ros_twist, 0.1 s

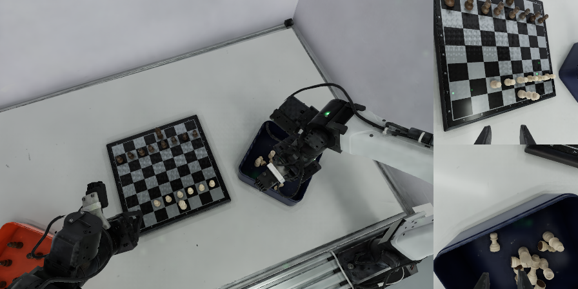R 260 -240 96, -5 23 -97, 97 26 1, 26. L 276 131 139, 45 -48 -75, -13 -87 47, 25. Camera 127 -12 771, 36 -14 -92, -36 -93 0

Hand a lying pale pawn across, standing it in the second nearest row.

right_twist: {linear: {x: -0.011, y: -0.047, z: -0.035}, angular: {x: 0.03, y: 0.00, z: 0.08}}
right_gripper: {position: 0.025}
left_twist: {linear: {x: 0.003, y: -0.123, z: 0.014}, angular: {x: -0.16, y: -0.08, z: -0.36}}
left_gripper: {position: 0.026}
